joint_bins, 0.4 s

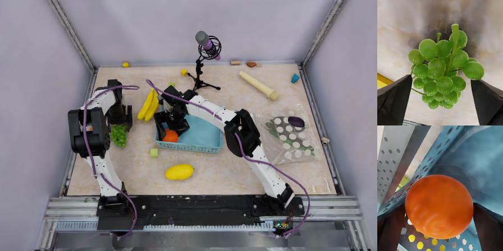R joints 47 140 123 -54 -21 23, 298 129 47, -8 48 -87, 43 -77 -47, 86. L joints 5 113 80 -52 -10 -3, 344 365 32, 5 19 -98, 14 -97 -18, 78. Camera -159 13 964, 48 3 -87, 0 -100 -3

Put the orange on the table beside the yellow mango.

128 129 130 126 128 127 135 128 128 128 128 128 128 228
